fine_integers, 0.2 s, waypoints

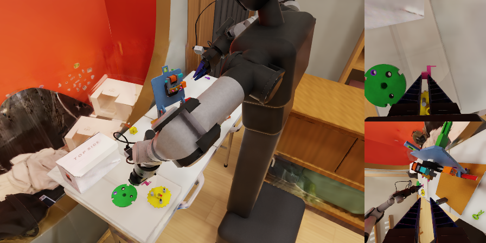R 314 -60 272, 34 80 -50, -1 -53 -85, 25. L 290 412 38, 37 -11 -92, -27 -96 0, 17. Camera -172 843 942, 38 -62 -68, -85 -53 0
31381,-5965,27189,-21003,2135,-3672,2532,28982,41165,3758,29975,-4082,6006,1692

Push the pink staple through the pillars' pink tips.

31382,-5965,27190,-21002,2133,-3667,2608,28961,36824,5880,29451,-6342,7443,0
